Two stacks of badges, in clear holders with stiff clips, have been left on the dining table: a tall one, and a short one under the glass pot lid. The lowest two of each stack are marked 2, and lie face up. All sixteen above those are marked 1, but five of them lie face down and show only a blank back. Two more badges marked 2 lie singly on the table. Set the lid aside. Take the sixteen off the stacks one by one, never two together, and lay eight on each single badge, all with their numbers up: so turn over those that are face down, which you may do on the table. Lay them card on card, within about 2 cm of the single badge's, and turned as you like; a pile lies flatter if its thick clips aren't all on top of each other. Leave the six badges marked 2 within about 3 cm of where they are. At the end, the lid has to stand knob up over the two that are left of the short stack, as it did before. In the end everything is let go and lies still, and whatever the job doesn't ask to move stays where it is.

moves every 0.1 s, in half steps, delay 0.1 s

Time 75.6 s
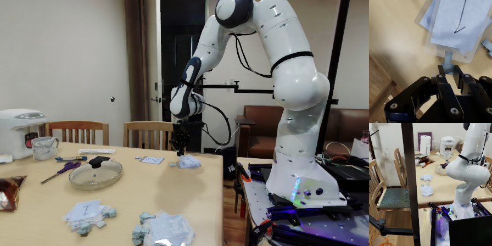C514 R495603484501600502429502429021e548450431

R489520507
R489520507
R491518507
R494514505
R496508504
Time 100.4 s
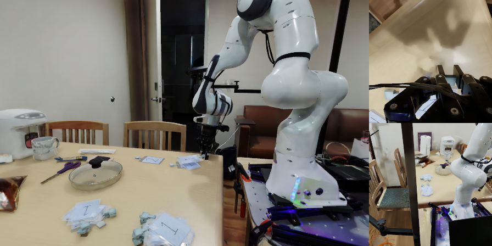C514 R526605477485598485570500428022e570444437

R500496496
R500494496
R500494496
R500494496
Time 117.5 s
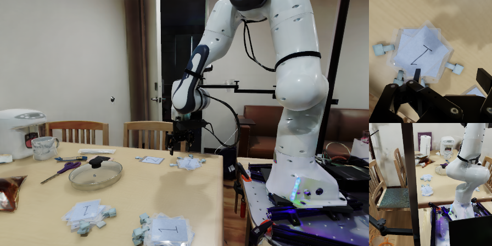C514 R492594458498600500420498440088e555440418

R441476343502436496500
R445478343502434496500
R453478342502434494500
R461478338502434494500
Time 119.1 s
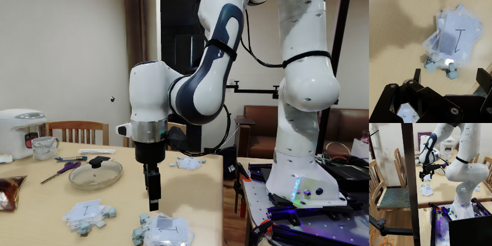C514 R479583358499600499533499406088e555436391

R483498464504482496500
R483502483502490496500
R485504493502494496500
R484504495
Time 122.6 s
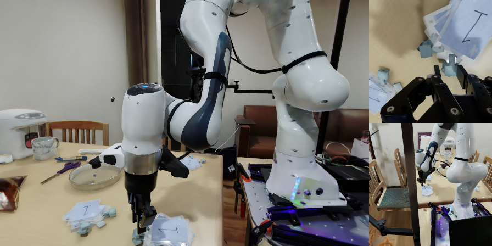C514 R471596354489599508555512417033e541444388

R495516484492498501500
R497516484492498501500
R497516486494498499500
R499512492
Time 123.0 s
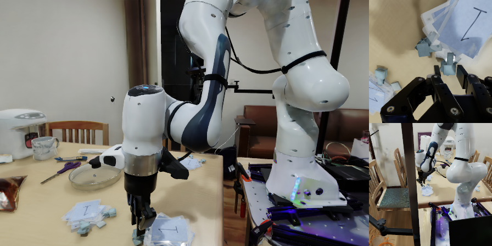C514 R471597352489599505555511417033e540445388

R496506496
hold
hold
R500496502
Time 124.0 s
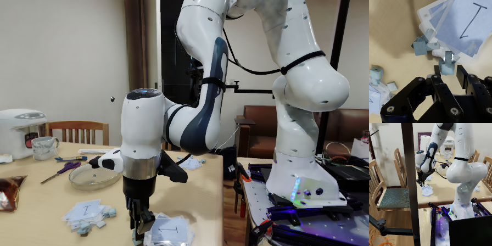C514 R471598351489599504555510417033e538446388

R502498502
R502498502500500500467
R502498502500500500467
R502498500500500500470
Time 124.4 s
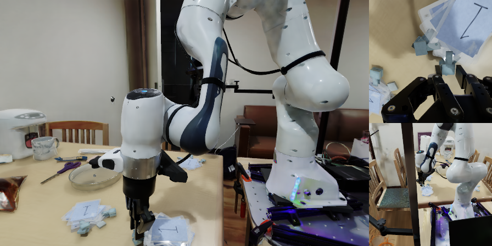C514 R470598352489599504555510417021e538446388

R504498500500500500479
R504498500500500500480
R504498500500500500480
R504498500
R504498500
R504498500
hold
R502478500
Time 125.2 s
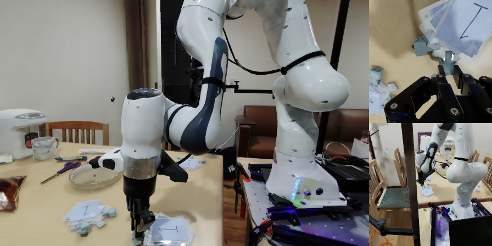C514 R471598352489599504556510417020e539445388

R500460500
R506446529500496500490
R513438557502490496490
R529450609504480494490
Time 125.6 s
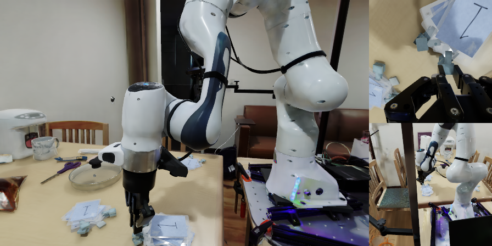C514 R470593353488599502558509419020e543443391

R540464646505474492490
R548478673505468490490
R551486679503464490490
R548490675501462492490
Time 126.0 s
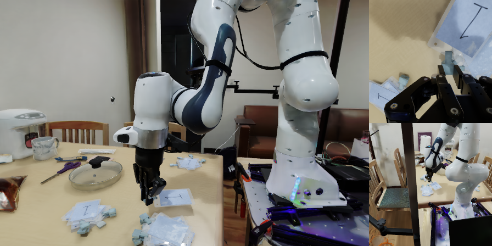C514 R476589377492600504570508429020e551438397

R546492668499462494490
R542496664498462496490
R540502664498464496490
R537508662496464496490
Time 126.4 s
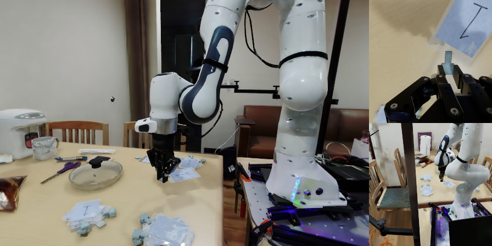C514 R483589405496600503583505445020e558436404

R535514661496466496490
R533520661496466496490
R533526661494468496490
R524530645494470496490
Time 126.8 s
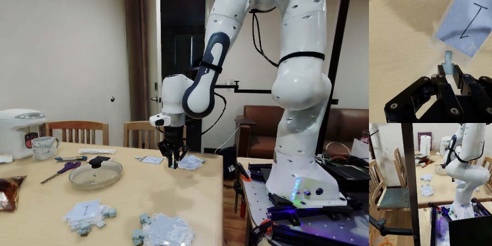C514 R491590431498600503592503460020e560436411

R515532632494474496490
R504536599494480496490
R496540572494484496490
R491546541494490496490
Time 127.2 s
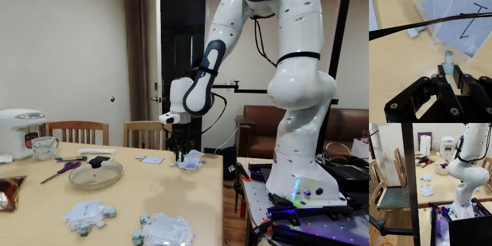C514 R496593448499600502596502471020e561438419

R486552523496494496490
R485548513
R481544508
R477536506
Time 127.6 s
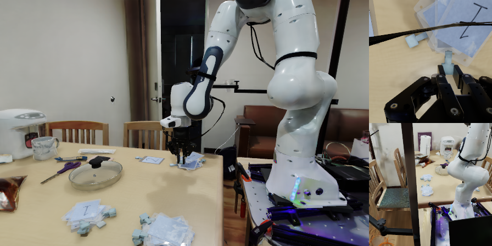C514 R497599450501600500597499474020e558441424

R476530504
R478524504
R477518506
R479516506
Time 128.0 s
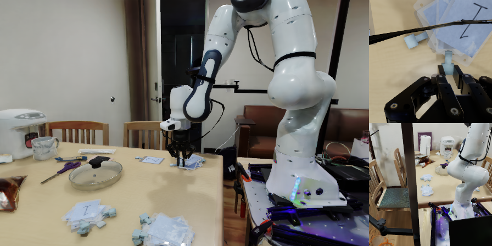C514 R497601450501600500597499475020e557442426

R479514506
R479514506
R482514504
R488510503
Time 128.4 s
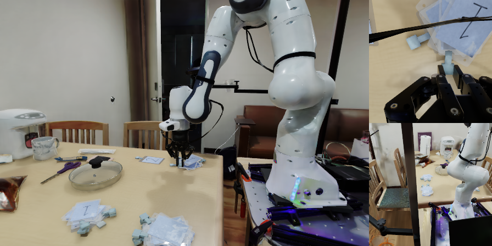C514 R495602450501600500596499474020e556443426

R494506501
hold
hold
R502496500
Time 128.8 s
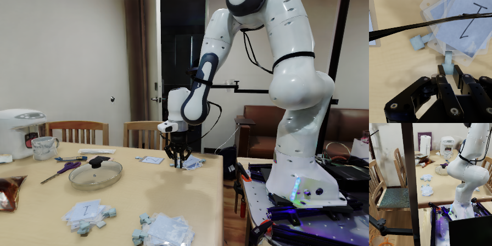C514 R494603451501600500596499473020e554445427

R502496500
R502496500
R502496500
R502496500
R502496500
R502496500
R502496500
R502496500500500500540
R502496498500500500540
R504480498500498500540
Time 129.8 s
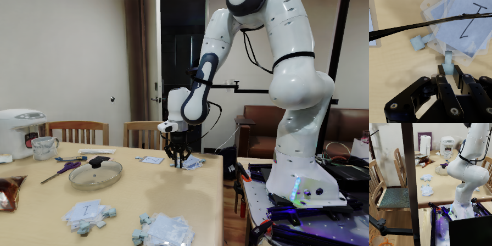C514 R494603451501600500596500473030e555444427

R504466496500498500540
R499452468498488500540
R499446440498478498540
R497454393498464496532
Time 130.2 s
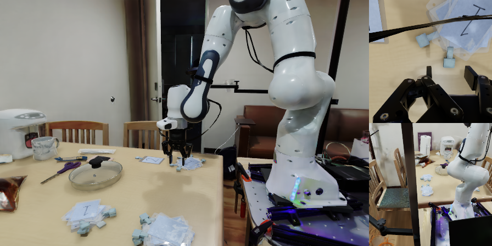C514 R491598449498600501597502477065e556442424

R494462361499452494523
R493470339499444494514
R490474331499440494505
R492476331499438494500
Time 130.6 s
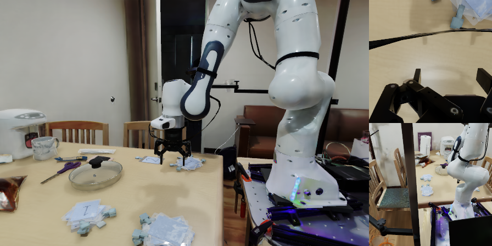C514 R487594427498600500600502502088e557438416

R496476333501436494500
R500476335501436494500
R504476338501436494500
R510476338501436494500
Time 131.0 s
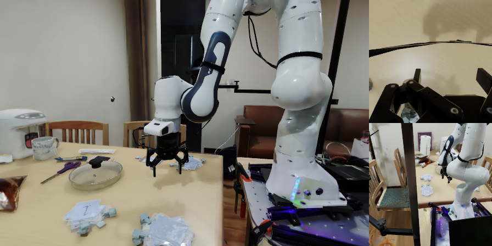C514 R485591400498600499594502534088e557436407

R512476338502436494500
R515476343502438496500
R515478347502438496500
R513480367502446496500
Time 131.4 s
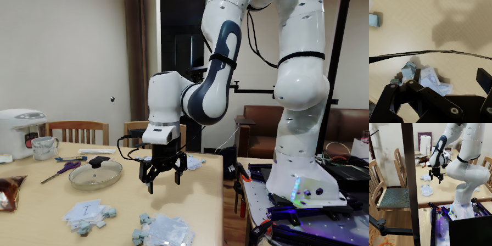C514 R486588375498600499578502562088e557435400

R510480386502452496500
R503484418502464496500
R497486442502472496500
R495490467502482496500
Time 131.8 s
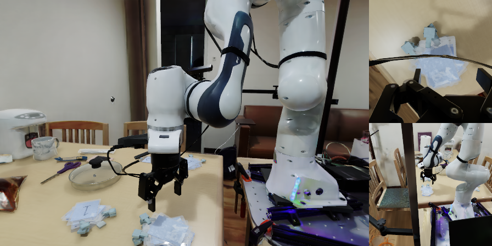C514 R488586360498600500565501576088e557435396

R493492483500490496500
R493496491500494496500
R494496496500494496500
R494496496500496496500
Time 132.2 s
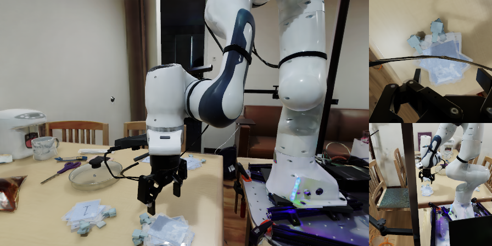C514 R488586358498600500562501578088e557435395

R494496496500496496500
R495496494
R497498494
R499502494
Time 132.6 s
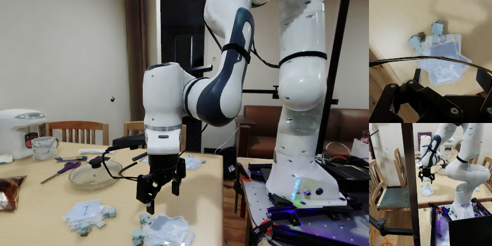C514 R487585358499600501561500579088e557435395

R502502494
R502504496
hold
hold
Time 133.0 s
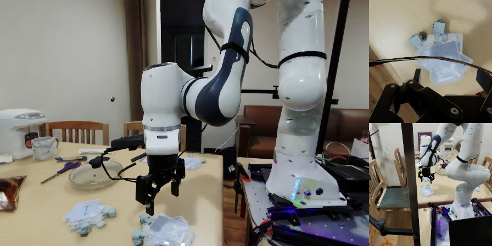C514 R487585358500600500561500579088e556435396

hold
hold
hold
R483508511502506502460
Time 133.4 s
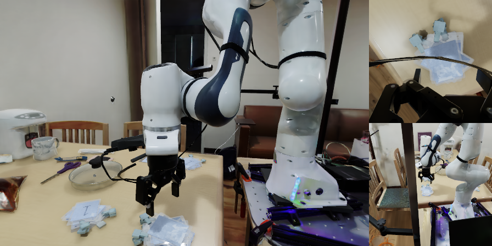C514 R487586357500600500561500579088e556436396

R466518521503510506460
R439536537505520510460
R418552543505528514460
R419558533503528516467
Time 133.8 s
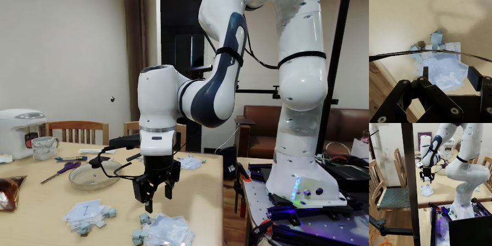C514 R481588364497600504566499575057e552438398

R428558522499524514477
R451554504497516510486
R470546494497510508495
R483534487498504506500
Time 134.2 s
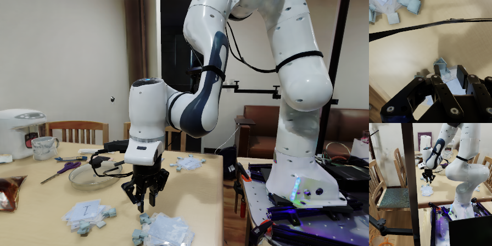C514 R473595368493600506573501568033e543443401

R491524485496502506500
R493516487496502506500
R495512490498502506500
R495512492498502506500
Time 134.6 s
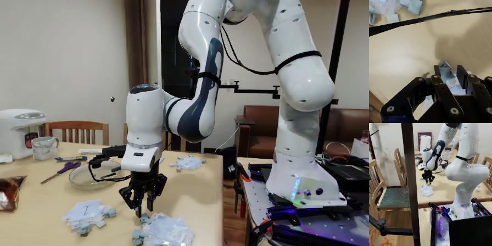C514 R472597368493600506574501567033e540445401

R497510490498500506500
R497510488498500506500
R499508488498500506500
R499508488498500506500
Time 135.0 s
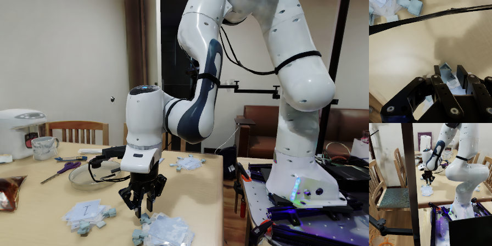C514 R472598368493600506574501568033e539445401

R499506490496500506500
R499506490496502506500
R501506492
R502506494
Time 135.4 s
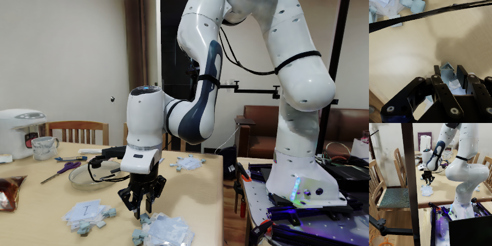C514 R471598367491600505574503567033e539446401

R504502496
R504500498
R504498500
R504498502
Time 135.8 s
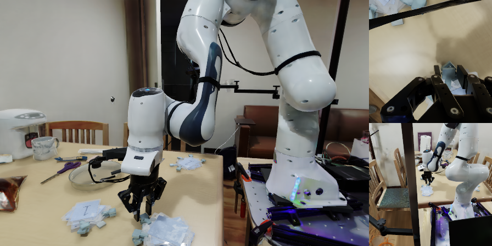C514 R471599366491600504574504567033e538446401

R502498502
R502496504
R502496502
R500496502
R500496502
R500496502
R500496502502500500467
R500496502502500500467
R502496502502500500470
R502498502502500500479
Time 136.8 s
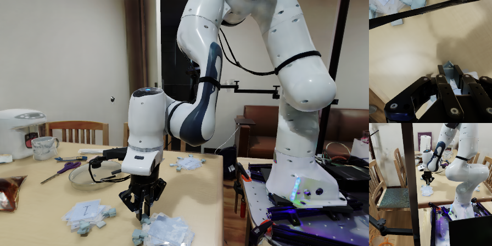C514 R471599366491599504574504567021e539446401

R502500502500500500480
R502500502500500500480
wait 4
R496492504
R494486505
R487486515
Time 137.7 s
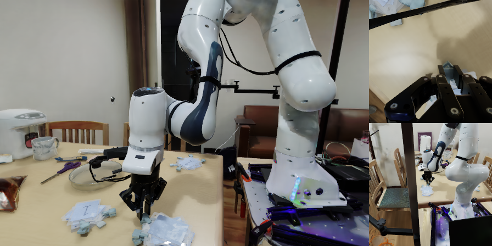C514 R471598367490599504574504567021e539445401

R480488522
R484498521
R487508513
R490510505
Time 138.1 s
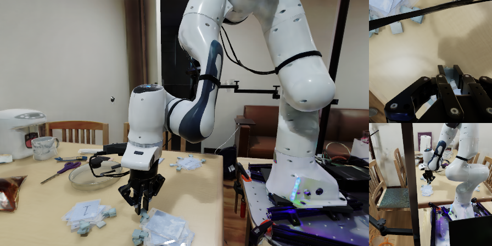C514 R469597370489599505575505566021e540445401

R492510499
R492510497
R492510497
R492510497
R492510497
R492510497
R494508499
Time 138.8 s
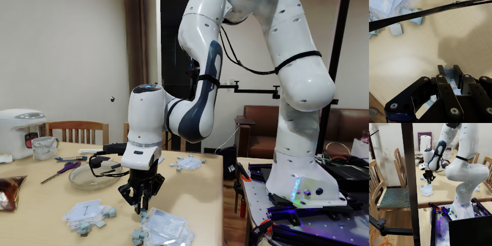C514 R469597370490599505574505567021e539445402

R496506500
hold
hold
hold
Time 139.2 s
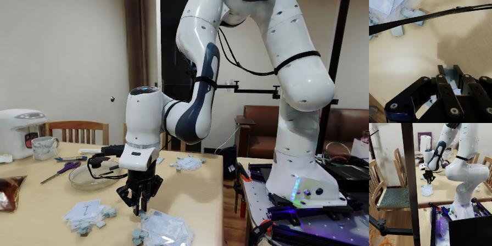C514 R468598370490599504574505567021e538446403

R502498498
hold
hold
hold
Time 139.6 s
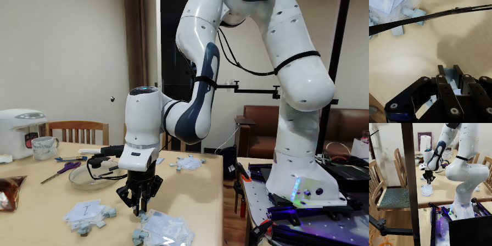C514 R468598370491600504574504567021e538446403

R498502506502500500514
R493504509502500500513
R491510509500500500513
R491518507500500500506
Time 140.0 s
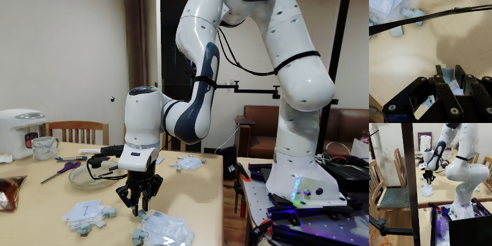C514 R468598370491600504574504567034e538447403

R494518505
R496516506
R496512504
R496508506
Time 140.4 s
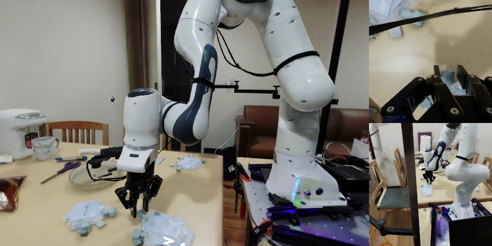C514 R468600371492600504575504566034e537447403

R496504504
R496502500
R498500496
R499500494
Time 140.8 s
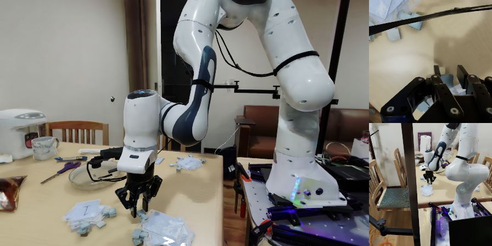C514 R467601372492600505574503568034e536448404

R498498496
hold
hold
hold
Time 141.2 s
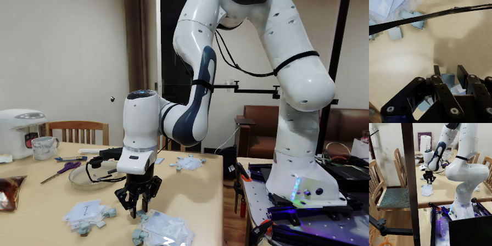C514 R467601371491600505574503568033e536448403

hold
R500500498500500502467
R502500500500500502467
R502500500500500500470
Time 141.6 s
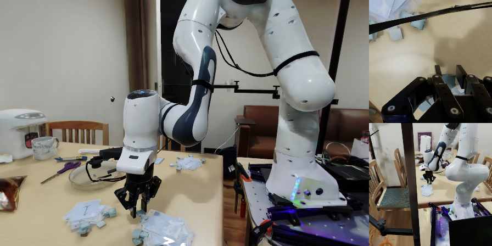C514 R467600371491599505574504567021e536448403

R504500500500500500479
R504500500500500500479
R504500500500500500479
R504500500
R504500500
R504500500
R504500500
R504478500
R504456500
R508442505498522500490
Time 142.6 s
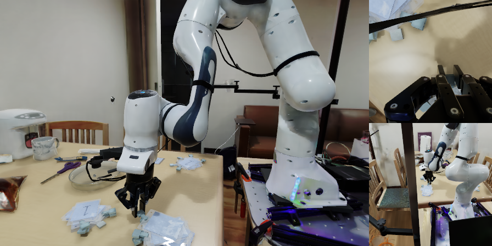C514 R467600371490599504574504567021e538447403

R511432515496544500490
R520444530496576500490
R527458538496598498490
R531470541494616498490
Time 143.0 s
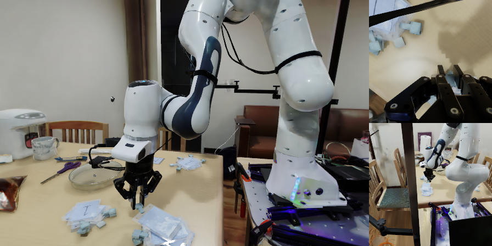C514 R467593372490599503591508542021e542443401

R533478543494624498490
R531480543492628497490
R529480539492628497490
R527480536492630499490
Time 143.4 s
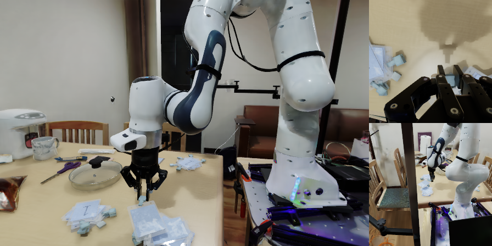C514 R471592378493600503598508479021e547440400

R527480536492630499490
R527480534492630499490
R527480532492630501490
R528480530492630501490
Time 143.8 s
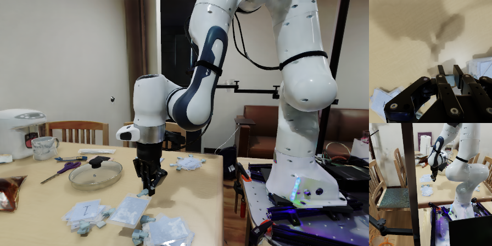C514 R474590384495600503564506423021e550438398

R528480530494630501490
R528482530494630499490
R528482530494630499490
R528482528494630499490
